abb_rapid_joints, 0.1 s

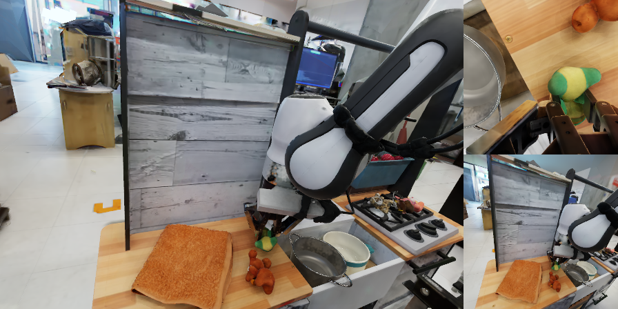R joints 12 64 4 -93 -14 157 48, 613 195 131, 2 0 -100, 36 93 0, 29. Camera 261 481 514, 84 -38 -38, -35 -92 15
MoveAbsJ [12.5,63.9,4.4,-92.6,-13.8,157.1,48.3], vmax, fine, tool0;
g_MoveTo 28.6;

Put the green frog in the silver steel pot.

MoveAbsJ [11.9,64.0,5.3,-92.0,-12.8,155.4,47.3], vmax, fine, tool0;
g_MoveTo 0.3;
